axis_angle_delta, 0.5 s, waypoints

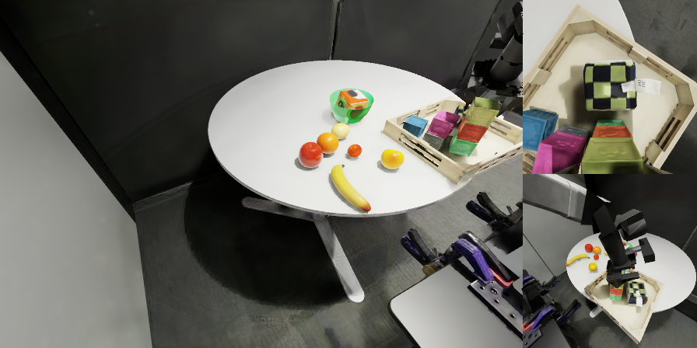R 364 -255 145, 20 -31 -93, -82 -57 1, 71. Camera 37 514 559, 67 -23 -71, -40 -91 -8

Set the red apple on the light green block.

position: 1.5 0.7 10.0; rotation: -0.53 -0.71 0.46 9.0; gripper: 6.8
